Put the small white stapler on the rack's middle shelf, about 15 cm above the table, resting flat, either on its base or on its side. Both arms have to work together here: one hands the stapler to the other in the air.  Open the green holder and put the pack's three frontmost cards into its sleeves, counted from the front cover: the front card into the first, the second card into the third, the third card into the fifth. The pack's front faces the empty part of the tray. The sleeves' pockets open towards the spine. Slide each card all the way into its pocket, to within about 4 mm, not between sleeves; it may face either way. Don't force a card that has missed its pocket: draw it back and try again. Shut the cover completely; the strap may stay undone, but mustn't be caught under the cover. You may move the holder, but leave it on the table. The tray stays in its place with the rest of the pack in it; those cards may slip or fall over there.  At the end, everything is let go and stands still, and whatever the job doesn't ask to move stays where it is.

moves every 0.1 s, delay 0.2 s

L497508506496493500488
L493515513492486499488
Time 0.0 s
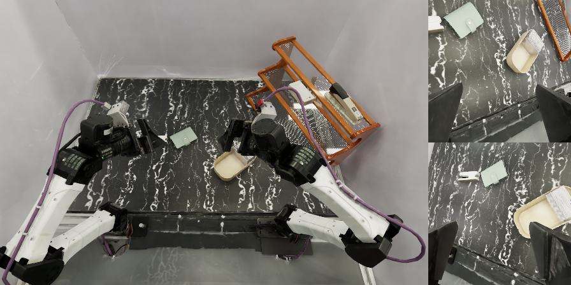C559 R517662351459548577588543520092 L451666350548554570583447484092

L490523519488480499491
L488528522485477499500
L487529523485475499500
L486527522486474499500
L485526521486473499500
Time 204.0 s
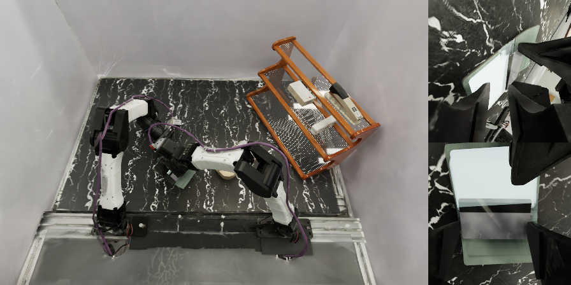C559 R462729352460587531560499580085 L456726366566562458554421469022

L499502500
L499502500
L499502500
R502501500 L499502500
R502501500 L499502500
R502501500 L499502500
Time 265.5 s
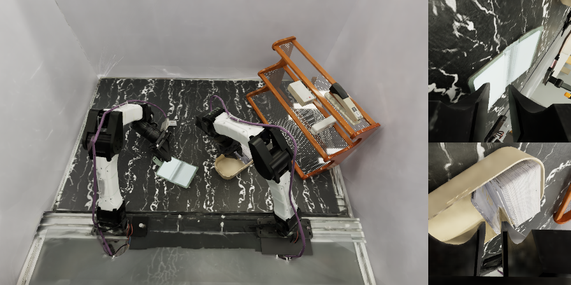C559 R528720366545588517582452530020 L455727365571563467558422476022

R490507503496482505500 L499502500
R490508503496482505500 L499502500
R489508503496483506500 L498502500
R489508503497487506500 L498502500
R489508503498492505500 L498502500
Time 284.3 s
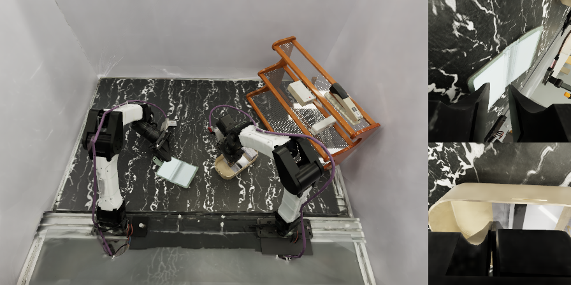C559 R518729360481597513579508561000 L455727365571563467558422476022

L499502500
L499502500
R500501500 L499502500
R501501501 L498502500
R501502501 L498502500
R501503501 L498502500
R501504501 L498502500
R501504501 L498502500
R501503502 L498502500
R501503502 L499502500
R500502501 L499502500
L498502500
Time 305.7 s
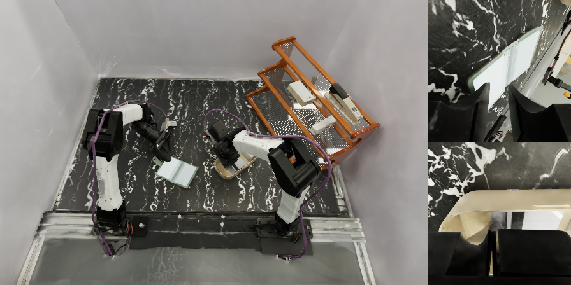C559 R515731358486597518581501558000 L455727365571563467558422476022

R514500506502500495500 L499502501
R514500506503500495500 L499502501
R514500506503500495500 L498502501
R514500506503500495500 L498502501
R514500506503500495500 L498502501
R514500506503500495500 L498502501
R514500506503500495500 L498502501
R514500506503500495500 L498502501
R514500506503500495500 L499502500
R514500506503500495500 L499502501
R514500506503500495500 L498502501
R511500504502500495500 L498502501
R508500503502500495500 L498502501
R505500502502500495500 L498502501
R503500500502500496500 L498502501
R503500501502500495500 L498502501
R502499501502500495500 L499502500
R501498500502500496500 L499502501
R501495500501500496500 L498502501
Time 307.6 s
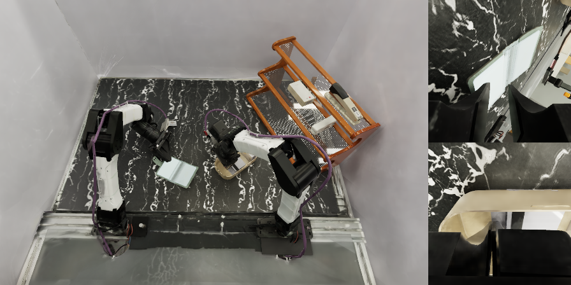C559 R515731358487597518581500559000 L455727365571563467558422476022

R502493500501501497500 L498502501
R502491500501501497500 L498502501
R503490500 L498502501
R502490501 L498502501
R502490502 L498502501
R501490502 L499502501
R502490501 L499502500
R502490502 L498502501
R501490502 L498502501
R501490502 L498502501
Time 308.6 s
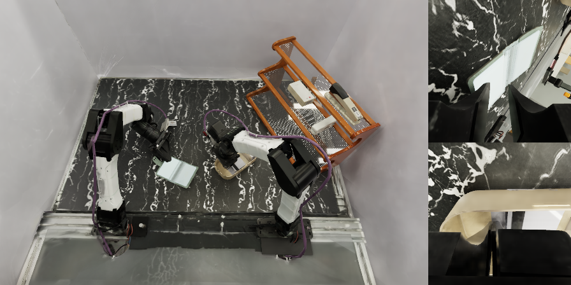C559 R515731358488598519581499559000 L455727365571563467558422476022

R499491504 L498502501
R495492506503500502500 L498502501
R494493507503500503500 L498502501
R495495506503500503500 L499502501
R496496504502500502500 L499502500
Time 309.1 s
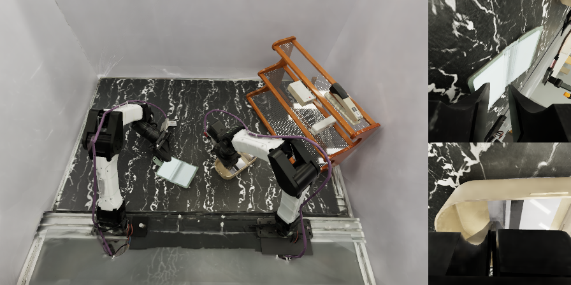C559 R516730357492598517581496558000 L455727365571563467558422476022

R496496504 L498502501
R496496504 L498502501
R497497503 L498502501
R498498502 L498502501
R498499502 L498502501
R498499502 L498502501
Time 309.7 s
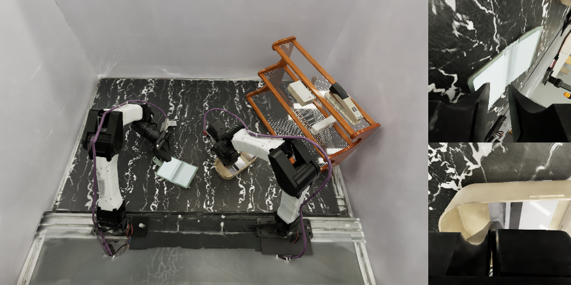C559 R516729358491598518581496558000 L455727365571563467558422476022

R499499501 L499502501
L499502501
L498502501
L498502501
L498502501
L498502501
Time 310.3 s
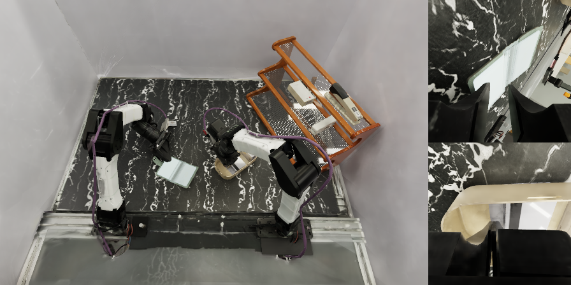C559 R515728358490598519581497558000 L455727365571563467558422476022

L498502501
L498502501
L499502501
R502502499 L498502501
R503504499 L498502501
R504505499 L498502501
R505506499 L499502501
R505508498 L498502501
R505509497 L498502501
R505509497 L498502501
R505509498 L498502501
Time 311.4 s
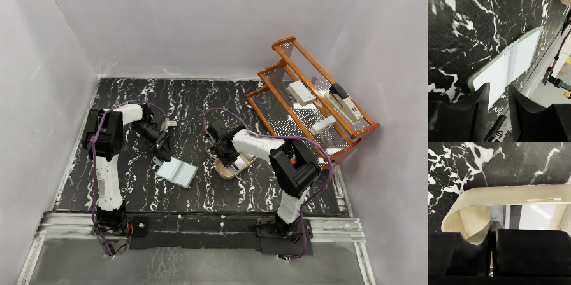C559 R515729359490597520581497558000 L455727365571563467558422476022

R507509499 L498502501
R508508500 L498502501
R510508500 L499502501
R512508501 L499502501
R512508501 L498502501
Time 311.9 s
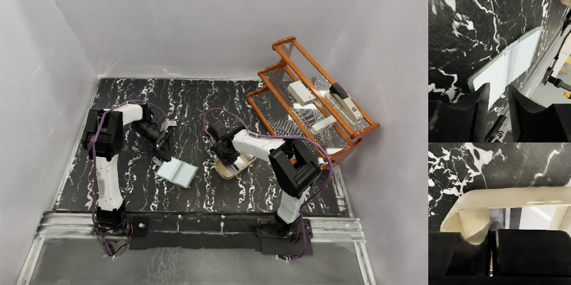C559 R515729359489597521582497558000 L455727365571563467558422476022

R512507500 L498502501
R510507499498498499500 L498502501
R508507498498498499500 L499502501
R507507497498498499500 L498502501
R506506497 L498502501
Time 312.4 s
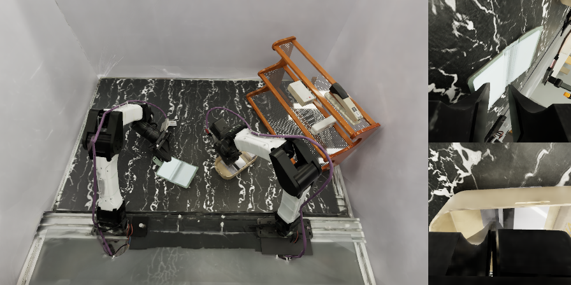C559 R517730360490597521582496558000 L455727365571563467558422476022

R507506497 L498502501
R507506497 L498502501
R506506497 L498502501
R506506497 L498502501
R506506497498500498500 L499502501
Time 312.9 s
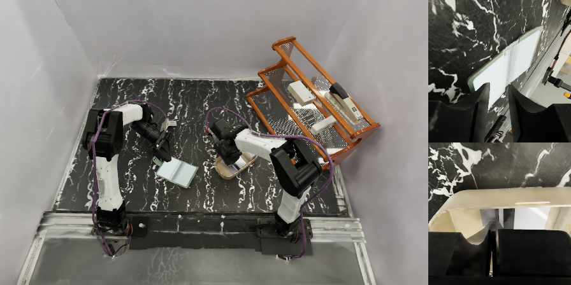C559 R517730360488597521581497559000 L455727365571563467558422476022

R505505497498500498500 L499502501
R505505497498500497500 L498502501
R505505497498500497500 L498502501
R505505497498501497500 L498502501
R505505497498501497500 L498502501
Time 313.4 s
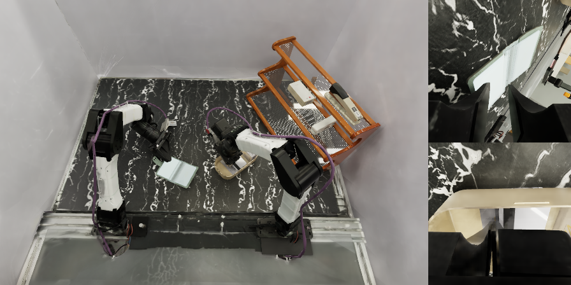C559 R517730360487597521581498559000 L455727365571562467558422476022

R505505497498501497500 L498502501
R505505497498501497500 L498502501
R505505497498501497500 L498502501
R505504497498501497500 L499502501
R505504497498501497500 L499502501
R504504497498501497500 L498502501
R504504497 L498502501
R504504498 L498502501
R504504498 L498502501
R504504498 L498502501
R504504498 L498502501
R504504498 L499502501
R503502498 L498502501
R502500498 L498502501
R502498498 L498502501
R501497499 L498502501
R501497499 L498502501
R500497498 L498502501
R499497497 L499502501
R497497496 L499502501
R495497495 L498502501
R493497494 L498502501
R494497495 L498502501
R494497495 L498502501
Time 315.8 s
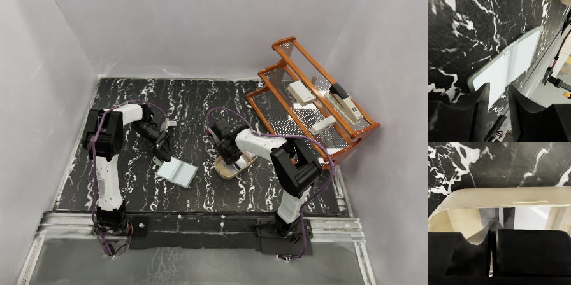C559 R518730360489597521581497559000 L455727365571562467558422476022

R494499495 L498502501
R494500495 L498502501
R494501495 L498502501
R494502495 L498502501
R494503495 L499502501
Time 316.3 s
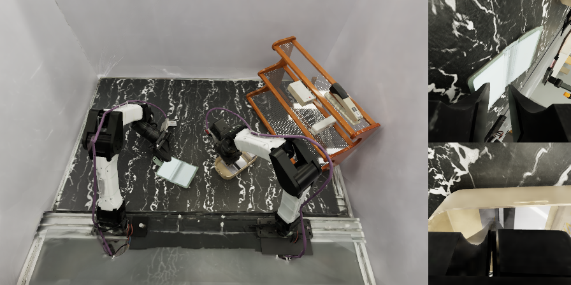C559 R518730360491597521581495558000 L455727365571562467558422476022

R494504495 L499502501
R494505495 L498502501
R494504495 L498502501
R495504494 L498502501
R495504494 L498502501
R495504494 L498502501
R495505494 L498502501
R495504494 L499502501
R495504494 L498502501
R495504494 L498502501
R495504494 L498502501
R495504494 L499502501
R495504494 L498502501
R495504494 L498502501
R497503495 L498502501
R499501497 L498502501
R499498497 L498502501
R499496498 L498502501
R497494497 L499502501
R497492497 L499502501
R495493496 L498502501
R492494496 L498502501
R491494497500499503500 L498502501
R490494499500500503500 L498502501
R491494499500500503500 L498502501
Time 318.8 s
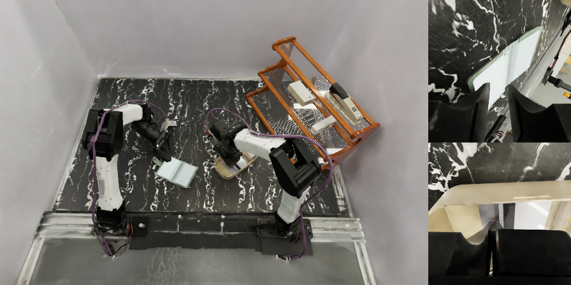C559 R519730359493598519581495558000 L455727365571562467558422476022

R491494500500500503500 L498502501
R491494500500500503500 L499502501
R491494499500500503500 L498502501
R491494500500500503500 L498502501
R491494501501500504500 L498502501
R490493504502500504500 L499502501
R491493507503500504500 L499502501
R492493507503499504500 L498502501
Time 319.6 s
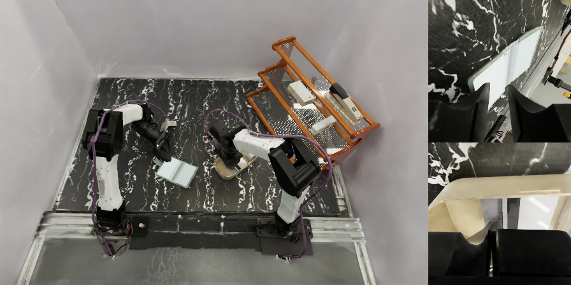C559 R519730357494598516581495558000 L455727365571562467558422476022

R495495505503499503500 L498502501
R497497504502499502500 L498502501
R498497504502500502500 L498502501
R498497503 L498502501
R499497503 L498502501
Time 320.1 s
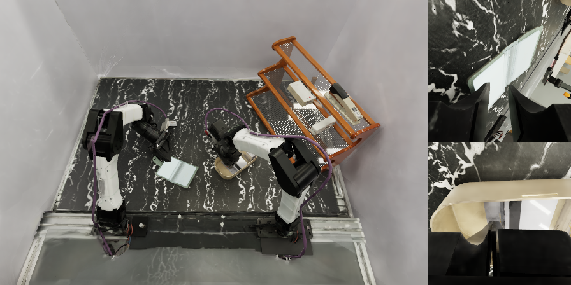C559 R517729358492598518581496558000 L455727365571562467558422476022

R499497502 L499502501
R500498502 L498502501
R501498501 L498502501
L498502501
L498502501
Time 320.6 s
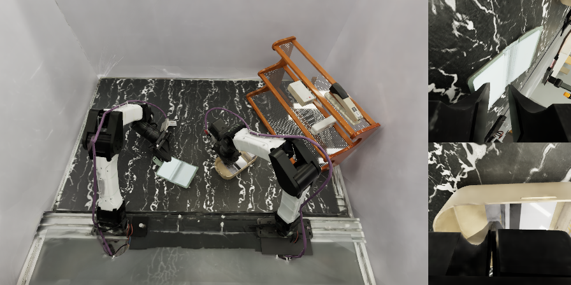C559 R517729359491598519581496558000 L455727365571562467558422476022

L499502501
R501501499 L498502501
R501501499 L498502501
R501501499 L498502501
R501501499 L498502501
L499502501
R501503499 L498502501
R502505499 L498502501
R502506499 L498502501
R502508498 L498502501
R503509498 L498502501
R503510497 L498502501
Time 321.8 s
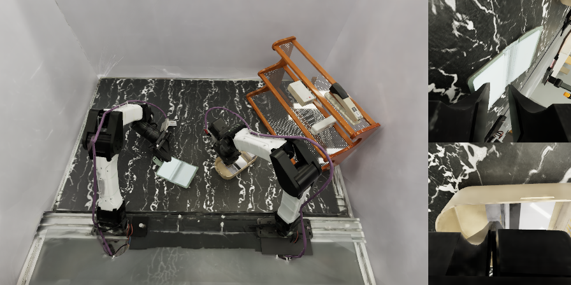C559 R516729359490597520581497558000 L455727365571562467558422476022

R503509498 L499502501
R503509498 L499502501
R503509497 L498502501
R503509497 L498502501
R503508497 L498502501
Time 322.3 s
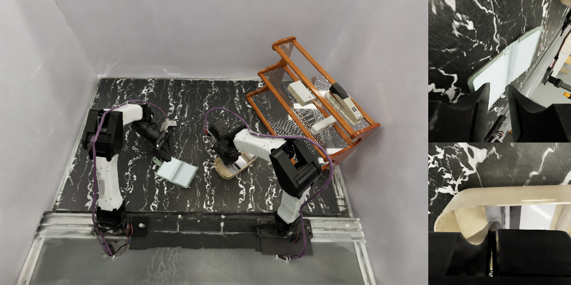C559 R516729359489597521581497558000 L455727365571562467558422476022

R503508497 L498502501
R503508497 L498502501
R503507497 L498502501
R502506498 L498502501
R502505499 L498502501
R501505499 L498502501
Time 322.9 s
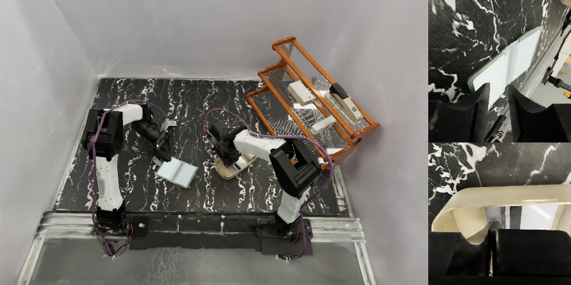C559 R517730359490597520581497558000 L455727365571562467558422476022

R501503499 L499502501
R501502499 L499502501
R501502499 L498502501
L498502501
L498502501
L498502501
L498502501
L498502501
L498502501
L499502501
L498502501
R502501500 L498502501
R504501501 L498502501
R505501502 L498502501
R506501503 L498502501
R507501503 L498502501
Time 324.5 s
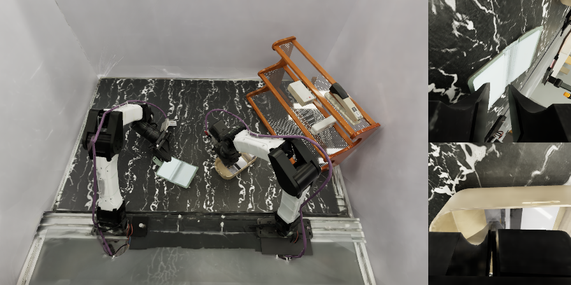C559 R517731359489598519581498558000 L455727365571562467558422476022

R508501504 L499502501
R508501504 L499502501
R508501504 L498502501
R508501504502500497500 L498502501
R508501504502500497500 L498502501
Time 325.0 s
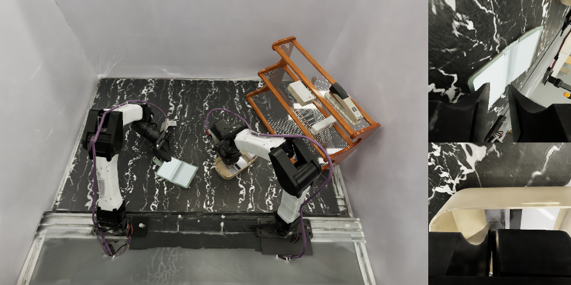C559 R517731359487598517581500559000 L455727365571562467558422476022

R508501504502500497500 L498502501
R508501504502500497500 L498502501
R508501504502500497500 L498502501
R508501504502500497500 L498502501
R508501504502500497500 L498502501
R508501504502500497500 L499502501
R508501504502500497500 L499502501
R508501504502500497500 L498502501
R508501504502500497500 L498502501
R507501504503501496500 L498502501
R507501504503501496500 L498502501
R506501504504501495500 L498502501
R506501504504502494500 L498502501
R506501504504502494500 L498502501
R507501505504502494500 L498502501
R507501505504502495500 L498502501
R507501505504502495500 L499502501
R507501505503502495500 L499502501
